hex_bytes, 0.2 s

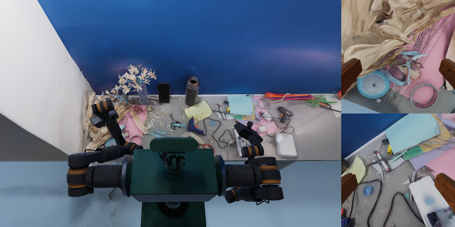R 434 1125 549, 0 60 80, 87 40 -30, 72. L -389 1122 570, -3 97 23, 86 -9 51, 72. Camera 1266, -1 87 49, 100 1 0

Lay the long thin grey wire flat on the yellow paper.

800800800800800800000792A2D848895767A19000
